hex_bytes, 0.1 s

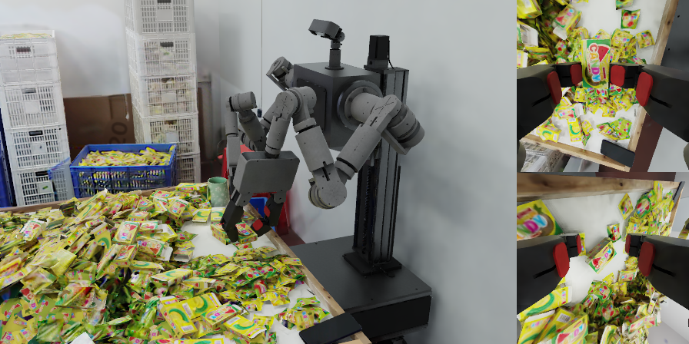R -78 815 1753, 7 80 -60, 8 -60 -80, 106. L -31 735 1450, -23 96 17, 89 14 43, 28. Camera 883, 0 34 94, 100 0 0

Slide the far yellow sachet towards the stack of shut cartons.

84381C7FE7ED8FF6E300C800800800800800800D43
